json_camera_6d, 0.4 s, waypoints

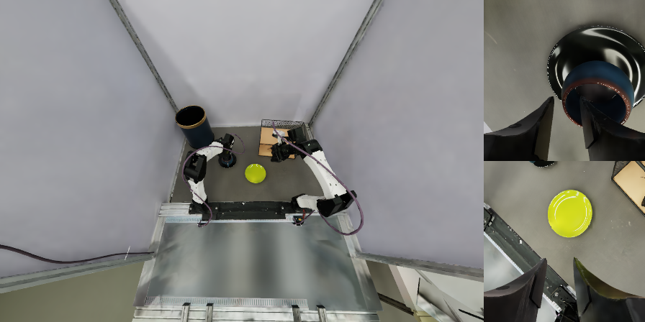R 188 -18 793, -56 7 83, 75 -39 54, 37. L -146 -37 1057, -12 8 99, 92 38 8, 36. Camera 962, -4 -49 -87
{"right": {"position": [0.188, -0.018, 0.793], "rotation": [-0.363, -0.917, -0.167, 0.746, -0.393, 0.537], "gripper": 0.037}, "left": {"position": [-0.146, -0.037, 1.057], "rotation": [0.372, -0.921, 0.115, 0.921, 0.382, 0.079], "gripper": 0.036}}

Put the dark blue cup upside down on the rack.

{"right": {"position": [0.187, -0.019, 0.792], "rotation": [-0.363, -0.916, -0.169, 0.745, -0.394, 0.539], "gripper": 0.036}, "left": {"position": [-0.149, -0.034, 1.071], "rotation": [0.372, -0.921, 0.118, 0.917, 0.384, 0.111], "gripper": 0.036}}
